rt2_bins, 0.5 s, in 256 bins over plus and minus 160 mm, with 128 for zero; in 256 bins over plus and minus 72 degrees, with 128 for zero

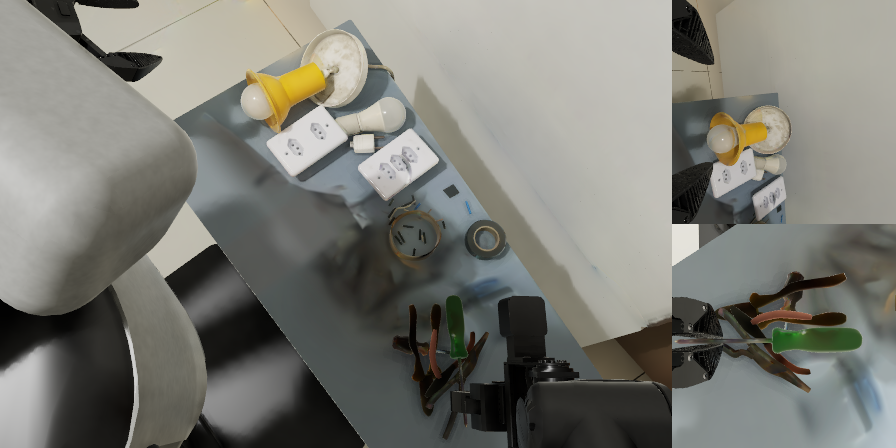R 311 -294 54, -9 17 -98, 79 -59 -17, 4. L 264 352 244, 78 -18 -59, -23 -97 0, 92. Camera 151 -201 971, 18 24 -95, 79 -61 0

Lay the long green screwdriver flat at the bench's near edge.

0 128 128 134 128 128 128 255 128 128 128 128 128 128 0
